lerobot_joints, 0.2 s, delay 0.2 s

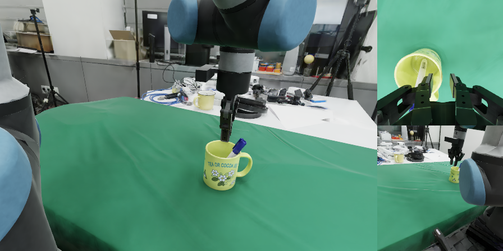R joints -211 -85 126 -131 -90 -127, 442 -112 125, 1 0 -100, 99 10 1, 28. Camera -22 -206 352, 83 36 -42, 41 -91 4
{"j1.pos": -211.5, "j2.pos": -84.8, "j3.pos": 125.8, "j4.pos": -131.1, "j5.pos": -89.9, "j6.pos": -127.5, "grip.pos": 33}

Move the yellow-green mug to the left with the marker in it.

{"j1.pos": -211.4, "j2.pos": -82.0, "j3.pos": 127.1, "j4.pos": -134.8, "j5.pos": -90.2, "j6.pos": -127.5, "grip.pos": 32}
